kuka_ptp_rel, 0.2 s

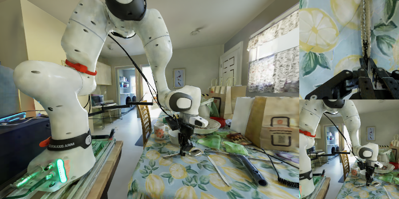R joints -3 27 12 -133 -6 152 13, 468 89 21, -15 3 -99, 1 100 3, 10. Camera 278 -375 347, 6 99 -9, 100 -6 -3

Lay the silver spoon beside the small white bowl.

PTP_REL {A1 -0.13, A2 0.13, A3 0.05, A4 0.08, A5 0.14, A6 0.07, A7 -0.10}
GRIP(0.0)
